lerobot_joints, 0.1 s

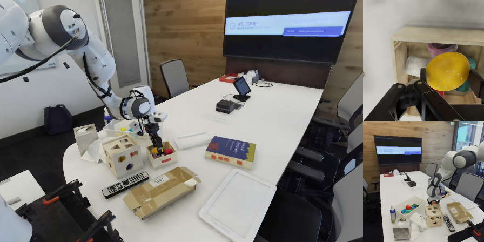R joints 30 60 -16 -96 9 154 36, 632 130 63, 4 -16 -99, 40 91 -13, 58. Camera 79 -489 643, 69 57 -45, 63 -78 -2
{"j1.pos": 29.8, "j2.pos": 59.9, "j3.pos": -16.5, "j4.pos": -96.1, "j5.pos": 8.6, "j6.pos": 153.7, "j7.pos": 35.8, "grip.pos": 66}

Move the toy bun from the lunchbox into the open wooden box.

{"j1.pos": 30.2, "j2.pos": 60.3, "j3.pos": -16.9, "j4.pos": -95.8, "j5.pos": 8.6, "j6.pos": 153.4, "j7.pos": 36.5, "grip.pos": 21}
